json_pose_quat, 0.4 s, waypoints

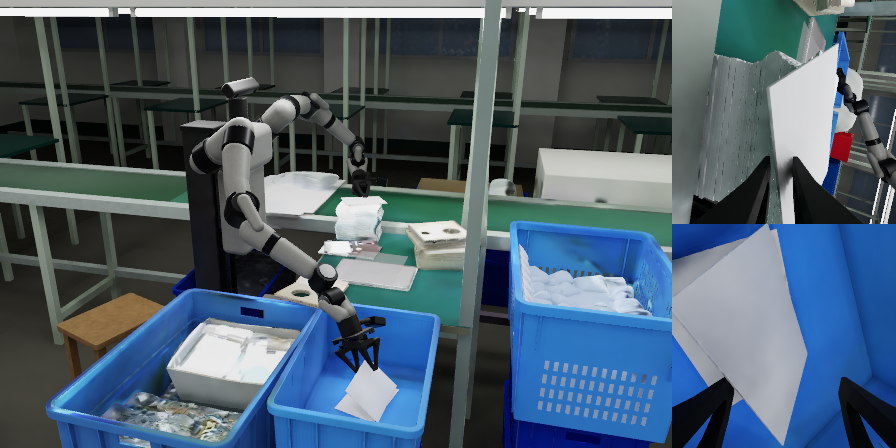R 541 -429 -43, 46 -23 -86, 78 -36 51, 67. L 277 429 126, 43 -79 -43, 20 -38 90, 14. Camera 898 -1663 812, -31 89 -34, 94 33 0
{"right": {"position": [0.541, -0.429, -0.043], "rotation": [0.228, 0.814, 0.516, 0.139], "gripper": 0.067}, "left": {"position": [0.277, 0.429, 0.126], "rotation": [0.519, 0.819, 0.205, 0.134], "gripper": 0.014}}

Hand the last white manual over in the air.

{"right": {"position": [0.536, -0.422, -0.047], "rotation": [0.217, 0.814, 0.521, 0.136], "gripper": 0.069}, "left": {"position": [0.277, 0.429, 0.127], "rotation": [0.520, 0.818, 0.204, 0.135], "gripper": 0.000}}
